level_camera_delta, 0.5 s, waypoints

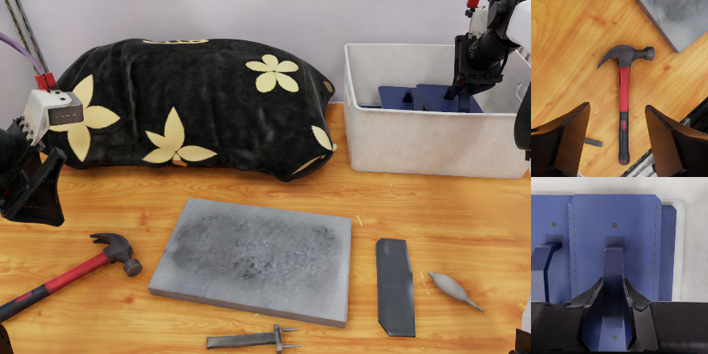R 402 431 749, 3 75 67, 100 3 -8, 20. L -309 394 395, 45 82 35, 62 -1 -78, 66. Camera 549, -1 67 75, 100 2 0

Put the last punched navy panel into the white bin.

R498510502501501496480 L500500499500500500501
